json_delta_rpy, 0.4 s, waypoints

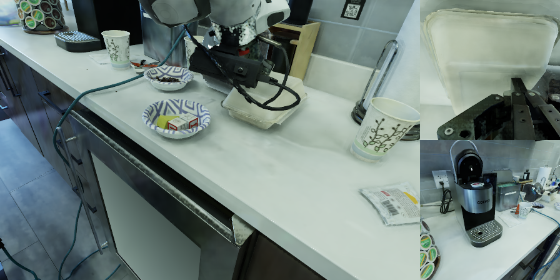R 712 -390 89, 61 11 -79, -18 98 0, 0. Camera 218 -685 302, 64 52 -57, 67 -74 7

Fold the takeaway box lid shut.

{"arm": {"position": {"x": 1.5, "y": 1.3, "z": 0.0}, "rotation": {"roll": 0.2, "pitch": 0.0, "yaw": 0.1}, "grip": 0.45}}
